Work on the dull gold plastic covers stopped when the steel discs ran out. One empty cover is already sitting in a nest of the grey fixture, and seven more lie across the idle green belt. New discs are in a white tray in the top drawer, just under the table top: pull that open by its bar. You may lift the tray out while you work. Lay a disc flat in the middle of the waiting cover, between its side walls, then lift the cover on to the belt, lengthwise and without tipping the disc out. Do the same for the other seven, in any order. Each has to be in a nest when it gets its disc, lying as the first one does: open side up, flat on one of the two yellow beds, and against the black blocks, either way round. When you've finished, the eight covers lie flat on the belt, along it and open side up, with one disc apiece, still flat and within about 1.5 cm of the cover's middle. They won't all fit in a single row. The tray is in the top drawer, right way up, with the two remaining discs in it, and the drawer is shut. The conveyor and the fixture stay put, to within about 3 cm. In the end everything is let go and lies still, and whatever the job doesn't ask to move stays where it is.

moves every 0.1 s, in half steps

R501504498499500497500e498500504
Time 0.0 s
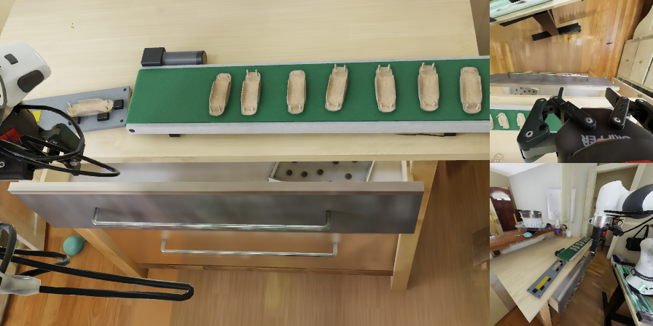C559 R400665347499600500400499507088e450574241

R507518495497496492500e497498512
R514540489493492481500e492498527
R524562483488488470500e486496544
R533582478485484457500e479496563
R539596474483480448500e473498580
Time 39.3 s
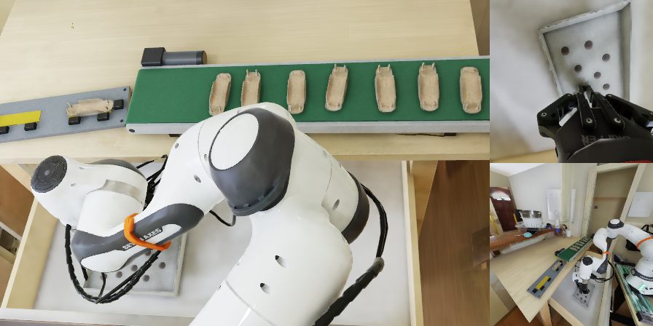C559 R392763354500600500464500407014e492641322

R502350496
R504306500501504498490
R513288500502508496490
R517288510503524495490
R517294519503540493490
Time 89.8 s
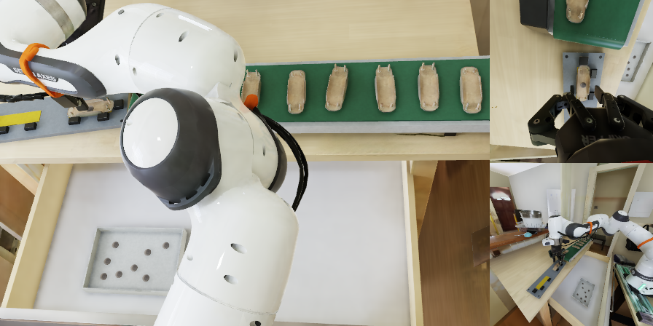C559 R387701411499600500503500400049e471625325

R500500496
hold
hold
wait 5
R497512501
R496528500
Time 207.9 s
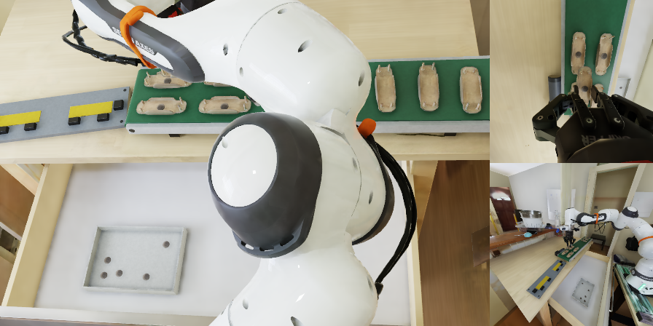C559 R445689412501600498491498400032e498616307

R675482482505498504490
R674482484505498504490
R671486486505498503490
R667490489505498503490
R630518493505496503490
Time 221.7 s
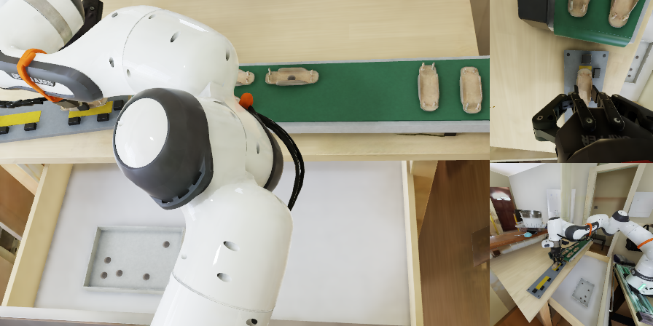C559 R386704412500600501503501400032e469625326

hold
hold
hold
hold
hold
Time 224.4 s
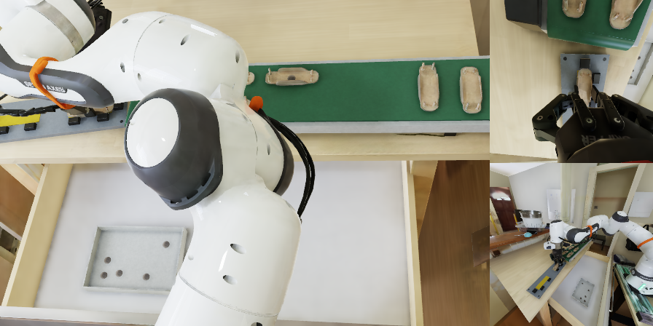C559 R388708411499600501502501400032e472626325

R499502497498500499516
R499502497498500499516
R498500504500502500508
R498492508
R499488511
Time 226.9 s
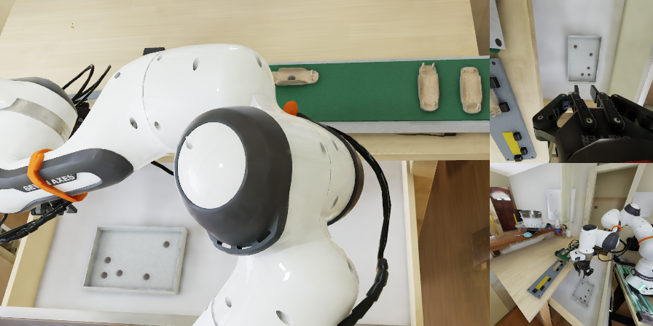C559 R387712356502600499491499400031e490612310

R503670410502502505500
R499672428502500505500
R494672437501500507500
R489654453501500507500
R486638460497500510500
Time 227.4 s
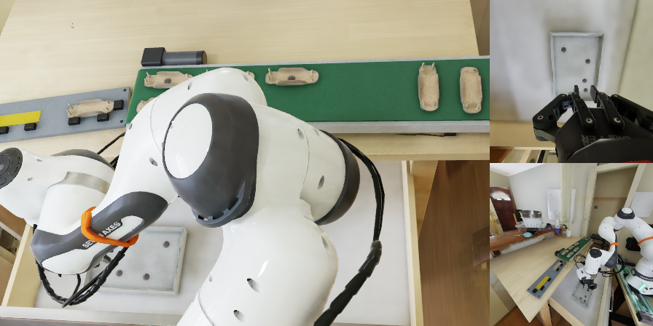C559 R391742346504600501490502400031e487618316

R482600469497500510500
R476572480497500512500
R473538487497500512500
R472516489497500510500
R474504490497500510500
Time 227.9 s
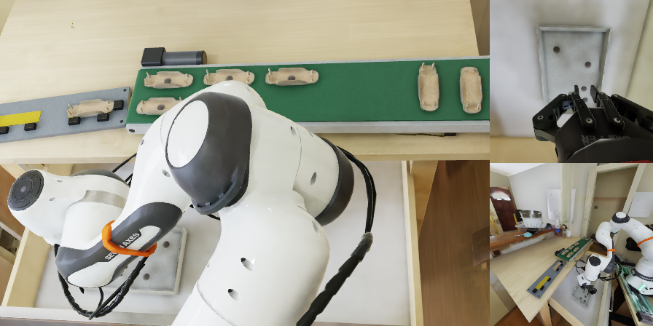C559 R391756344504600501491501400031e486626320

R475502488499500511500
R475502488497500510500
R476502486497500510500
R480516486498500508500
R487530489
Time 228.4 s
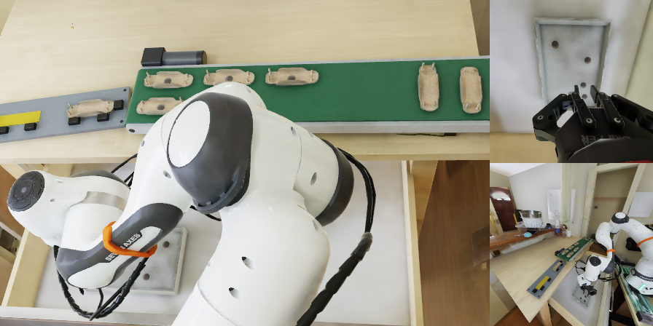C559 R389756344501600501491501400031e486626321

R494540490
R495544496
R494530499
R493518501
R492506503
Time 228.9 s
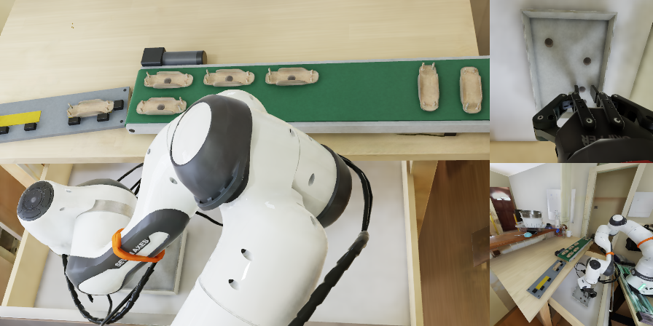C559 R389763342500600500491500400031e485631323

R494500504
R496500503
R496500503
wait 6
R500504500
R502506501
R501510503
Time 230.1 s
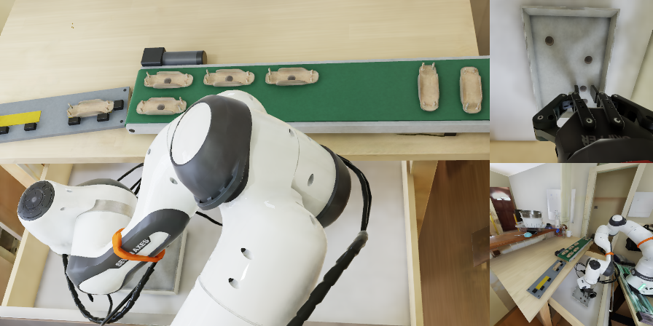C559 R388763343500600500491500400031e485631323

R499510502
R499508502
R499506502
R499506502
R499506502
R499506502
R499506502
R499506502
R499506502500500500474
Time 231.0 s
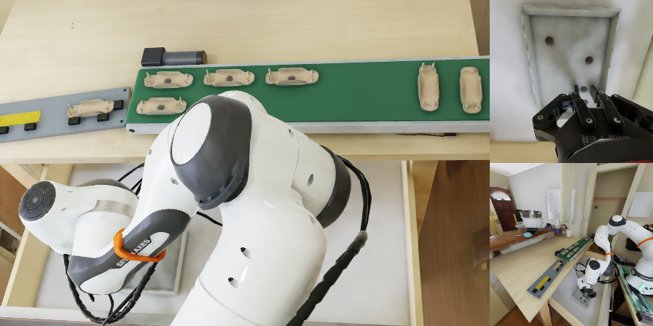C559 R389763343500600500491500400030e485632323

R499506502500500500474
R499504502500500500477
R504500500498500499486
R504500500498502499492
R504500500498502499492
R504500500498500499492
R504500500
R504500500
R504500500
R504500500
R504480500
R504458500
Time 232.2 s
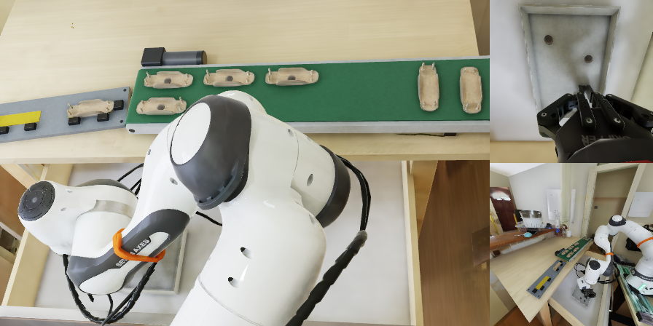C559 R388763343499600500490500400014e485631323

R504402500
R504350497
R512308503502514496490
R523292507503530490490
R532302522502562487490
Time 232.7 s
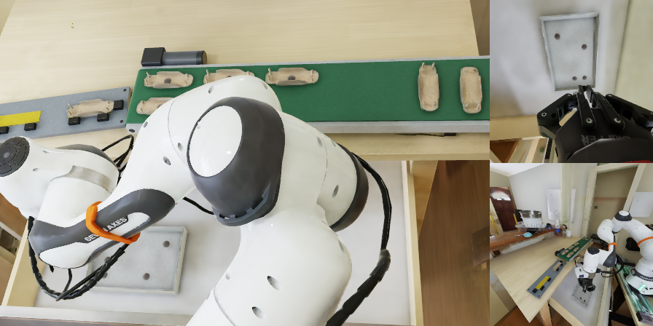C559 R383736348493600498477497403014e491622316

R533320533501588485490
R530348543501608485490
R526366552501618485490
R522376566499624484490
R519378576499626484490
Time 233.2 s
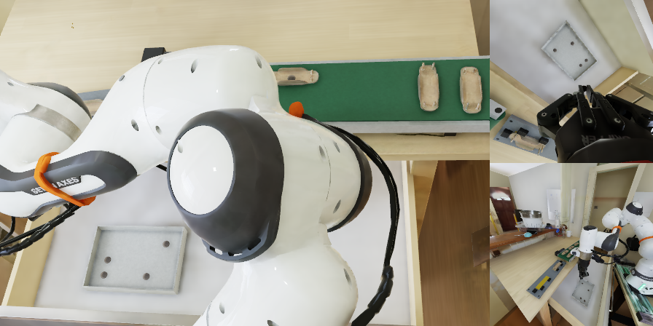C559 R385708360493600499419494442014e490608307

R518384606499618484490
R515392631499608484490
R511418658501578485490
R506444673500552487490
R503472674499528488490
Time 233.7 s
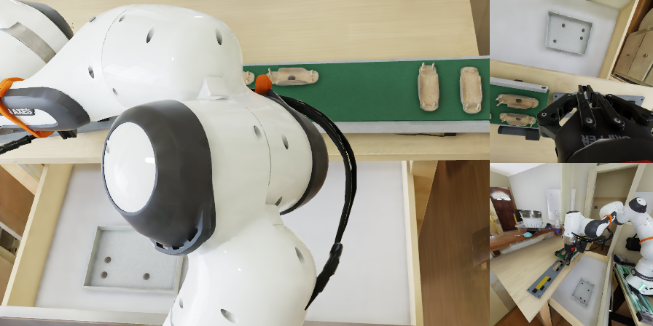C559 R387693390496600502400496494014e478604310

R499492668496514489490
R493526621493506492490
R490556582491500496490
R492564540493496497490
R495558515495494497490
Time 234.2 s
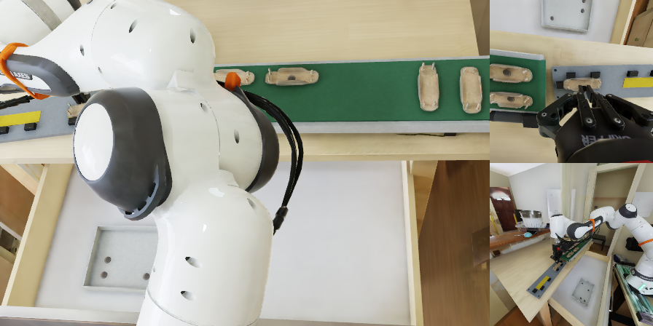C559 R387701410499600501400499501014e467613320

R496530503497494496490
R498504499499494497490
R496488500502494496490
R496482498502494496490
R496484498502492496490
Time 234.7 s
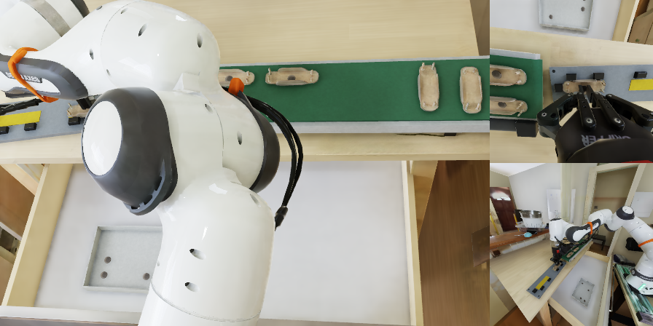C559 R387705411498600500400498501014e467617322

R497484496502492496490
R500486496502494496490
R503488495
R505490494
R507492495
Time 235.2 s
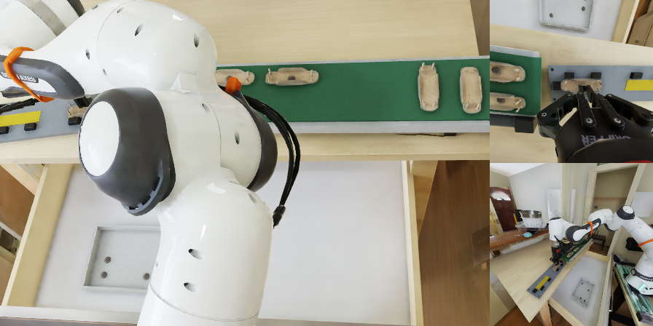C559 R386704411499600501400499499014e466616322

R507496495
R504498495
R502500496
R502502496
R500502496
R500502496
R499502497
R501502498
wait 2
R500512500
R500522500500498500490
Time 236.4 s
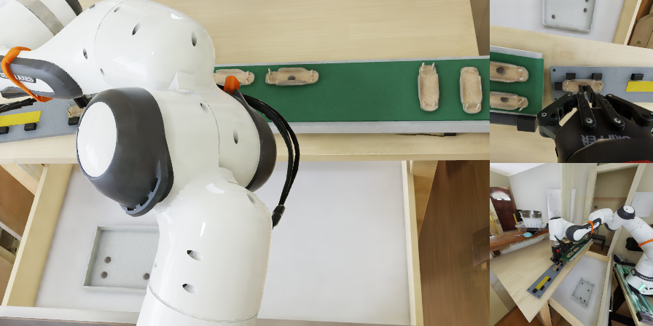C559 R387703410500600500400500498014e466616322

R500528500
R499532502
R496526505
R492520507
R490514511
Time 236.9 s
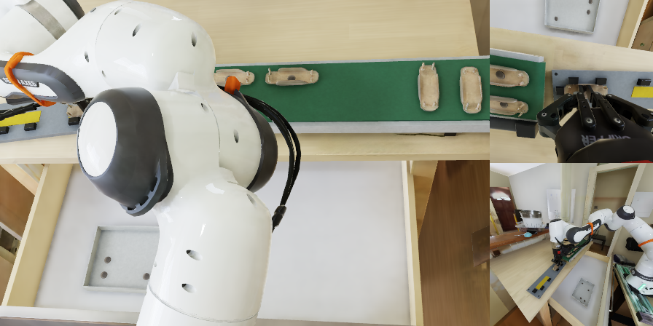C559 R388706409502600499400502497014e466616322

R488512512
R489512513
R489512510
R490510506
R493506505
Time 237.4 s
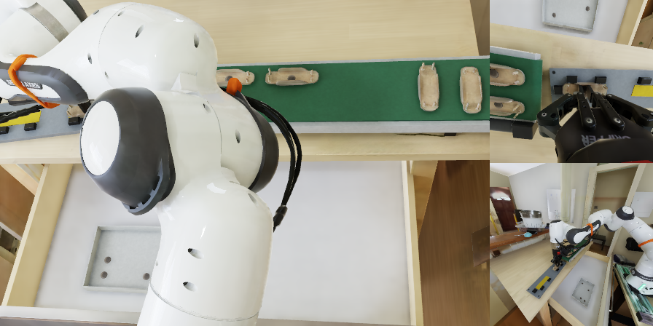C559 R387708410500600500400500497014e466617323

R496502503
hold
hold
hold
R497498501498502499514
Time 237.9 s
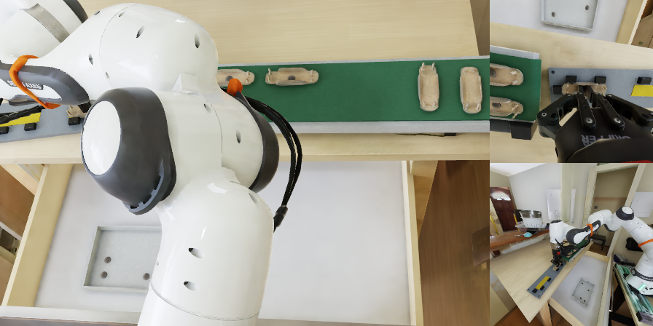C559 R387708410500600501400500497014e466617323

R497498501498502499509
R499498502498502499509
hold
hold
R504498497
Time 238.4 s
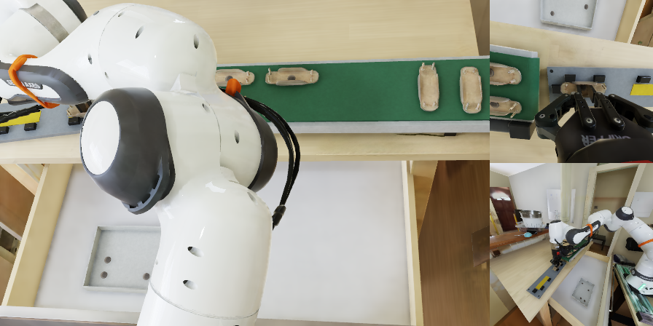C559 R386708410500600501400500497022e466618323

R504498497
R502498496
R502498496
hold
hold
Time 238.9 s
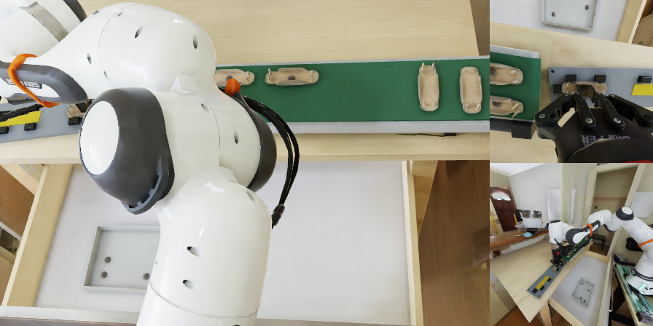C559 R387708410501600500400501498022e466617323

hold
R499482497
R502466496
R500456496499496502500
R500452496500492500500
R504460495500462500500
R509470495500434500500
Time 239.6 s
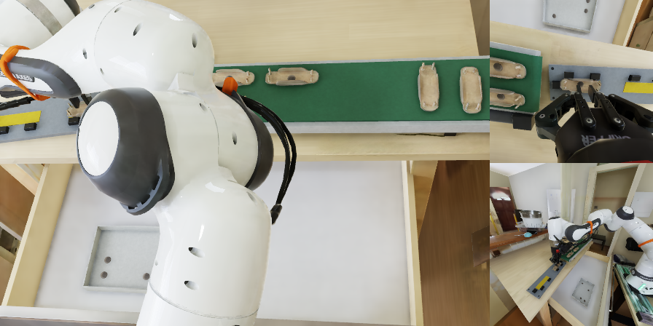C559 R385703410500600500400500490022e465617323

R511480496500406500500
R512488499502390501500
R512494503502380501500
R509500504502376501500
R506502505501374503526
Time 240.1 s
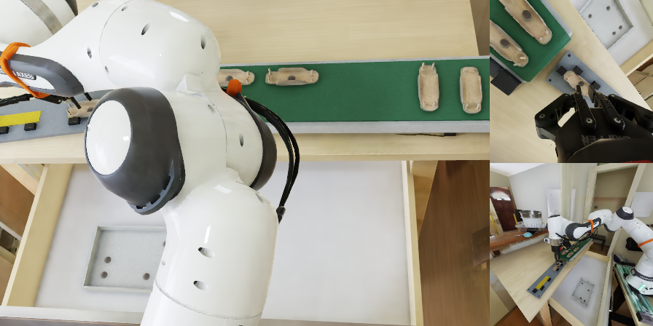C559 R386701409501600499428500430024e467618323

R505502507501374503526
R505500509502380505523
R505500509502386505514
R505498509503410504505
R505498509503430504500
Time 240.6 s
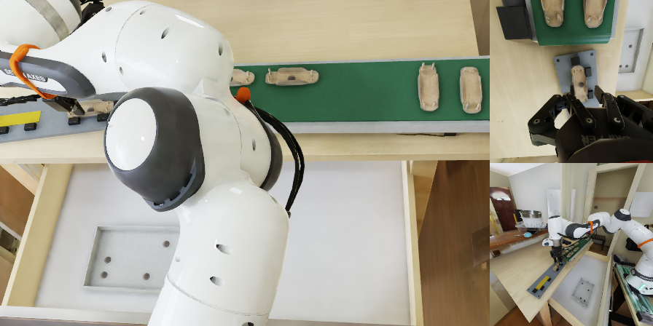C559 R387702409501600498487498401049e469622325

R502496510503456504500
R502494510504472502500
R502492510505484503500
R502492510505488503500
R503492508505490503500
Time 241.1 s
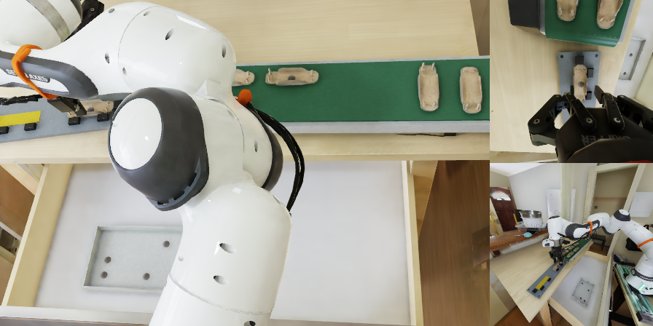C559 R386702409501600498499498400049e469623325

R505492509505490503500
R504494506504494502500
R503498504
hold
hold
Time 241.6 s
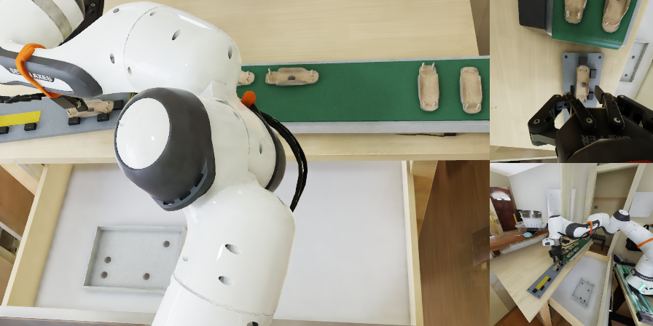C559 R387701411500600500502500400049e470624325

R499502497
hold
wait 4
R498512499
R497526501502502501500
R497538501
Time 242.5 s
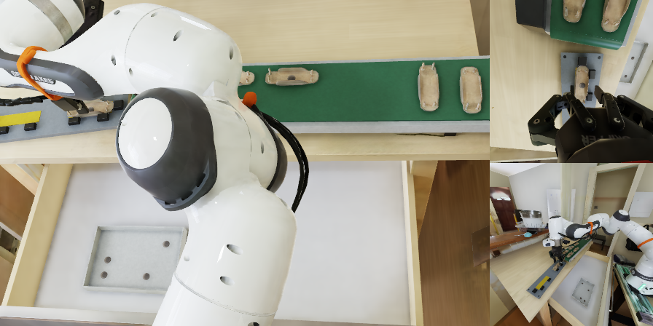C559 R387703410500600500503500400049e471624325

R496546503
R496538503
R496524505
R496512505502506501500
R496506505502506501500
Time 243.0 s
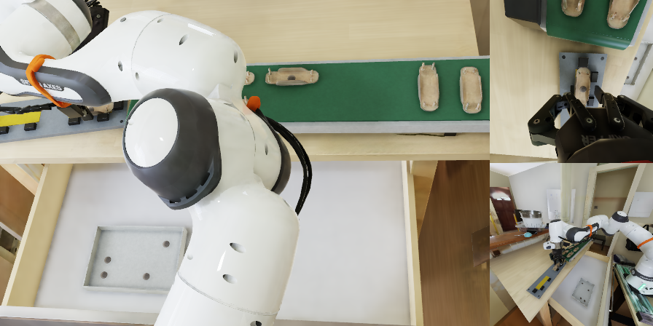C559 R387707410500600499504499400049e472626326

R496504505502506501500
R496504505502506501500
R497506505500506500467
R498504504501504498467
R499504502501502498470
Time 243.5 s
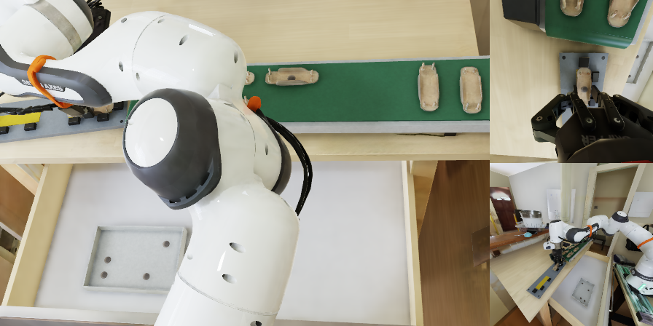C559 R387708410499600500501500400034e471626326

R497500501501500498480
R496500498498500499483
R498500499499500497483
R498500499498500499483
hold
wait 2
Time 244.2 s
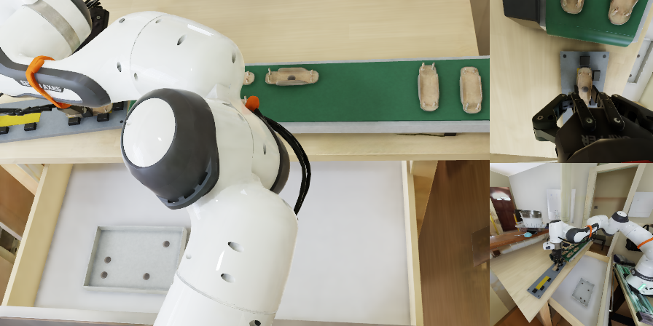C559 R386708410499600500501500400032e471626326

hold
R502482501
R501464503
R506416501
R516370499
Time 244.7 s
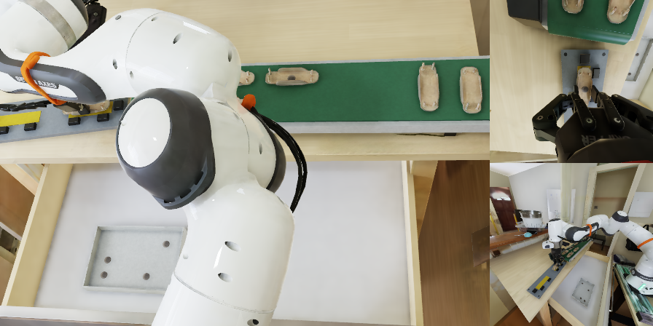C559 R386706411499600500500500400032e470626326

R558360490501500498490
R599372483
R653418473499500497490
R687460461
R702490453497500501490
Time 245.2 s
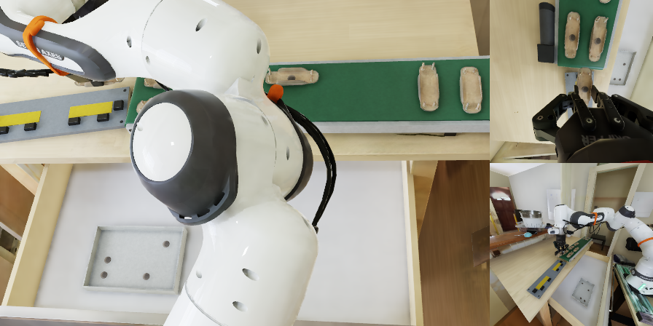C559 R405686411501600501495501400032e480616317

R701500446
R693498444500498504490
R683494446503498504490
R675490449505498504490
R673488454505498504490
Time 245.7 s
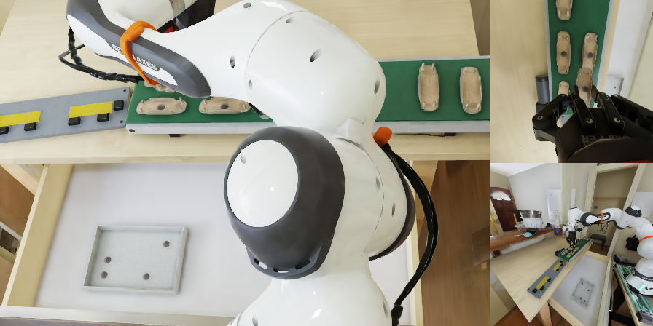C559 R444689403501600497490497400032e503614301

R672486456505498504490
R672484460507498503490
R668486463507498503490
R666490464509496504490
R630516474509496504490
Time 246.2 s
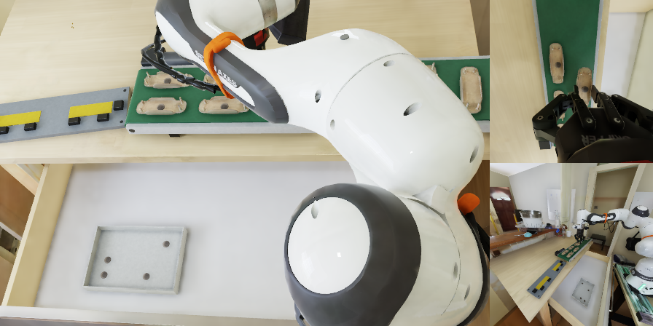C559 R479690396501600496486496401032e514613286

R595540483509494504490
R546548496510492503490
R513546504510490503490
R497524507510490503490
R495504511510492503490
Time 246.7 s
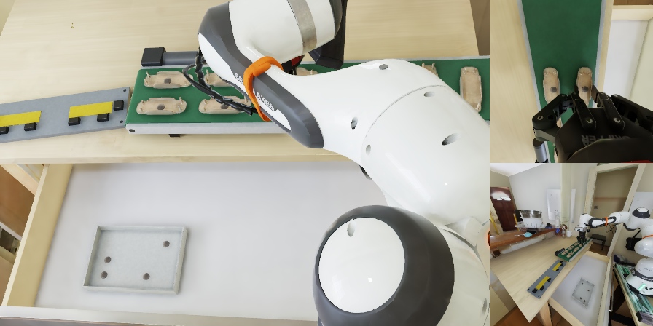C559 R488699393500600496486496401032e519616281

R497490512511492501490
R500486513511494501490
R500486513511494501490
R501484512509494500490
R500492509508494502490
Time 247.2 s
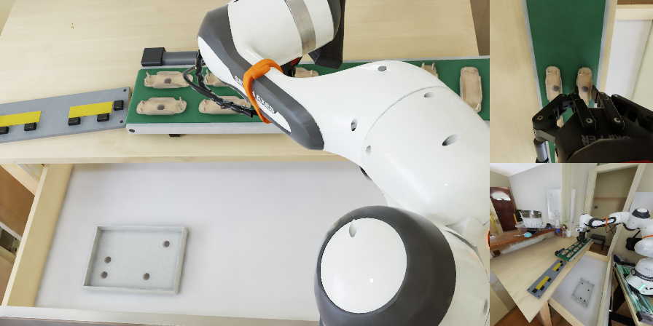C559 R487699394501600498487498401032e519617281

R501500503505494503490
R501508498
R501512498
R501510498
R501506498
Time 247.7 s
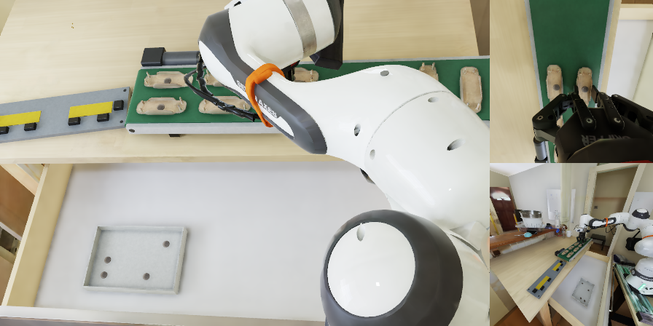C559 R487700395500600499489499401032e520618280

R503504499
R504504497
R505502498
R504502497
hold
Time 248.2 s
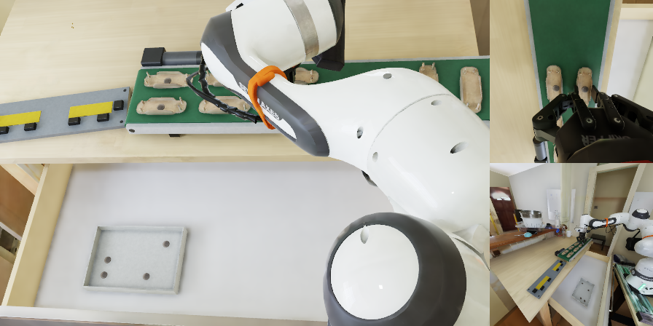C559 R487700394500600500489500401032e520618280

hold
hold
hold
hold
R499498502500500500516
R499498502500500500516
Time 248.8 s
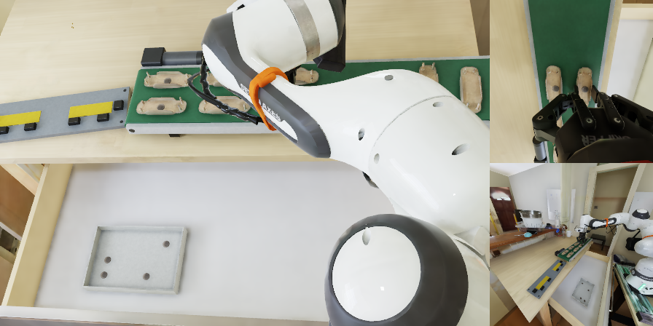C559 R488701394499600500489500401036e520619280

R499498502500500500516
R499498502500500500508
hold
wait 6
R500480500
R500460500
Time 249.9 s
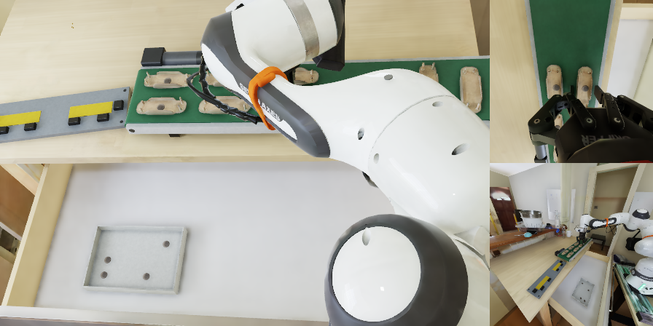C559 R487699395499600501489501401048e520618279

R516436499498512499500
R533420496498522499500
R580432490496558500500
R620448486494588499500
R652470484491612500500
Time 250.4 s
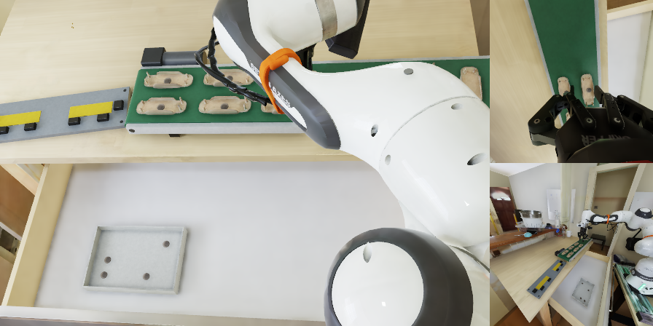C559 R498689397499600504464503407048e520616276

R664486486491624500500
R668494487491630500500
R665496493491632500500
R661494497493632501500
R659490501494630499500
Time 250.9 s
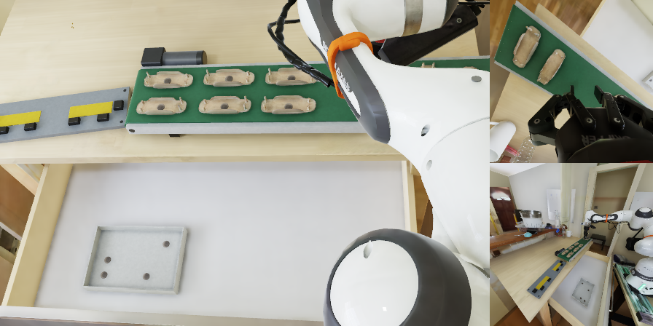C559 R530691394498600502408499460048e521616274

R637498506495614497500
R616506509496600498500
R573516510496570498500
R540522508496546498500
R514512507496526498500
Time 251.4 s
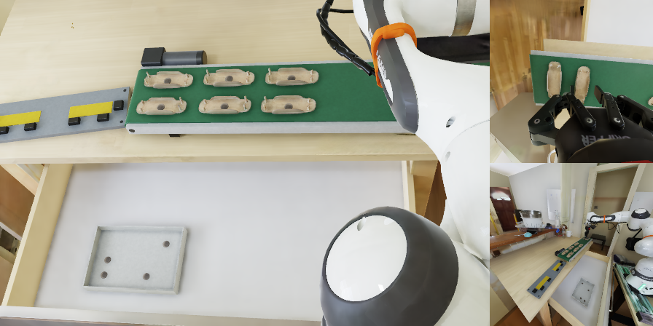C559 R548695395500600501400500506048e521617277

R502504505497516501500
R500496504497512501500
R501494503497510501500
R502496501497510501500
R500496500497510501500
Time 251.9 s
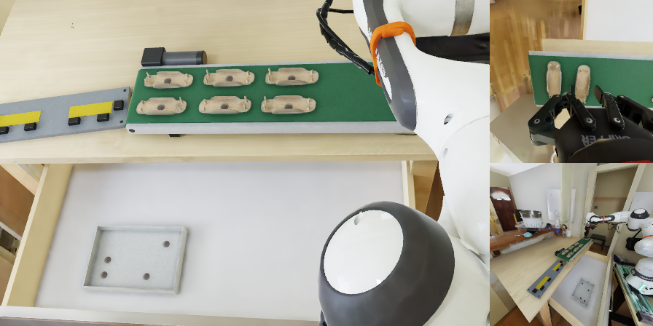C559 R548695396500600501400500509048e520617279

R501496498497508501500
R501494498
R502494496
R503494495
R501498494
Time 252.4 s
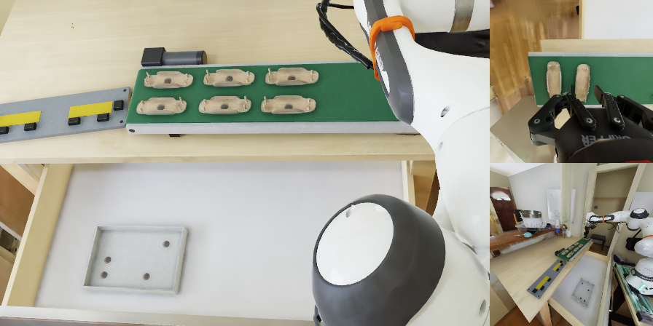C559 R549695396500600501401499512048e519617280

R500500496
R498502495
R497504496
R497504496
R497516496
R496530498500502500500
R496538498
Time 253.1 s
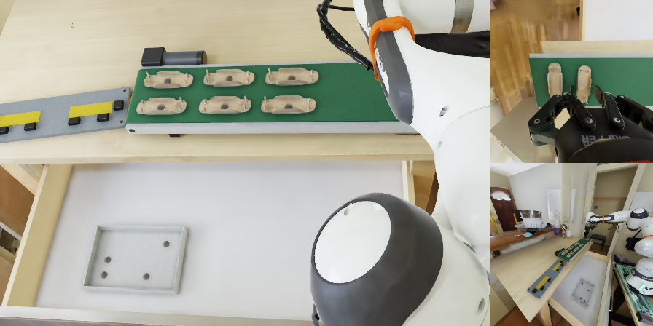C559 R549696395500600499401500513048e519617280

R496544500
R497534507
R497524510
R498514513
R498510514506498501500
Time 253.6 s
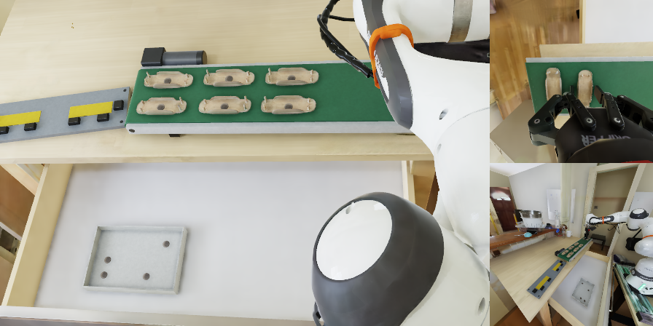C559 R549700394500600497401500514048e520617280

R498510514506498501500
R498510514506498501500
R498510513504500500468
R500508509504500500468
R499504506503500499470
